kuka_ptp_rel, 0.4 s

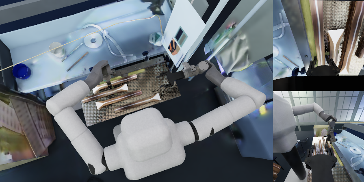R joints 74 82 -107 -97 81 -33 70, 304 -178 221, -1 100 0, 100 1 1, 50. L joints -101 19 128 -82 -55 45 -44, 443 111 15, 0 0 -100, -100 -2 0, 41. Camera 48 52 1229, 23 -8 -97, -30 -95 1

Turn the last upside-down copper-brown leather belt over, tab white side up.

R: GRIP(49.8)
L: PTP_REL {A1 -0.91, A2 0.28, A3 0.04, A4 -0.42, A5 0.14, A6 -0.29, A7 -0.89}
L: GRIP(42.5)
